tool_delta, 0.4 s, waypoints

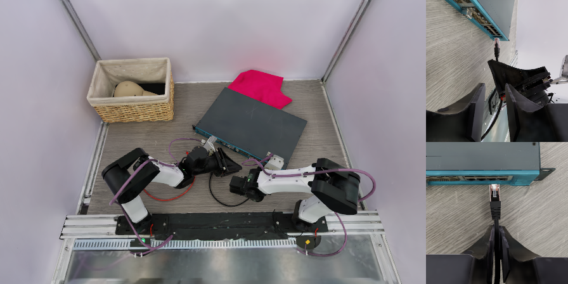R 195 911 346, 44 60 67, 85 -4 -52, 4. L 73 865 378, 87 33 36, 36 -93 -1, 25. Camera 951, -2 87 50, 100 3 0

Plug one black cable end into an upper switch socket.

R502496507501503498496 L500499500500500500501
